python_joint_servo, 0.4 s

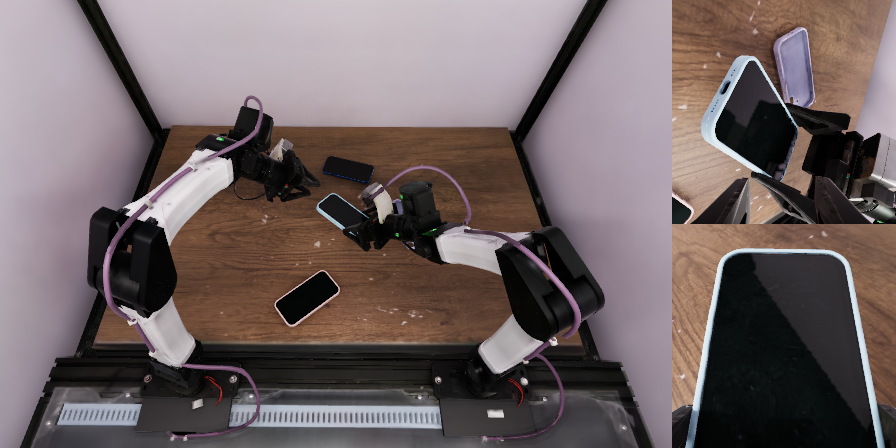R joints 26 93 42 15 -30 -4, 338 -48 102, 42 75 -51, 78 -59 -23, 75. L joints -20 101 86 -42 39 -48, 369 60 197, 18 -72 -67, 19 -64 75, 29. Camera -148 4 845, 54 0 -84, 1 -100 1
right.servo_j([0.452, 1.623, 0.738, 0.270, -0.529, -0.063])
right.gripper.move(0.075)
left.servo_j([-0.350, 1.766, 1.493, -0.735, 0.678, -0.836])
left.gripper.move(0.029)

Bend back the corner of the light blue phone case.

right.servo_j([0.453, 1.625, 0.752, 0.300, -0.528, -0.068])
right.gripper.move(0.058)
left.servo_j([-0.361, 1.807, 1.488, -0.703, 0.652, -0.848])
left.gripper.move(0.028)
